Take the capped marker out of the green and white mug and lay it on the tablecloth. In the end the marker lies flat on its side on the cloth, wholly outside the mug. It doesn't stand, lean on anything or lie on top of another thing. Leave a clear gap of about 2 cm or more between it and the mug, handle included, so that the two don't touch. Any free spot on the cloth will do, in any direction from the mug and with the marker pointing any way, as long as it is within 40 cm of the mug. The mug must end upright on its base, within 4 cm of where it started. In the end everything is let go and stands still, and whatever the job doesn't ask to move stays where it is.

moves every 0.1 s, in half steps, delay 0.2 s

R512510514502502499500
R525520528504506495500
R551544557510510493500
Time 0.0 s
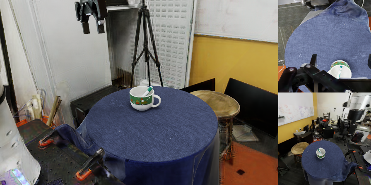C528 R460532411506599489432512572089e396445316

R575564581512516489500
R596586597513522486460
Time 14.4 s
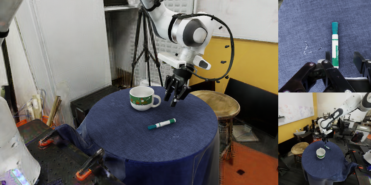C528 R526602418464592485460499592046e473476360

hold
hold
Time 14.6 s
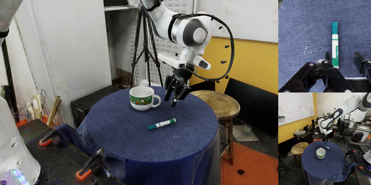C528 R526602418464592485460499592046e473476360

hold
hold
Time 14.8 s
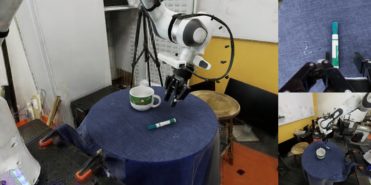C528 R526602418464592485460499592046e473476360

hold
hold
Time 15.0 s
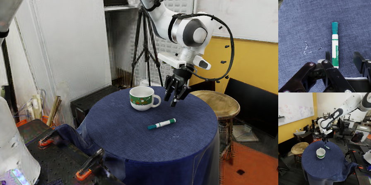C528 R526602418464592485460499592046e473476360

done
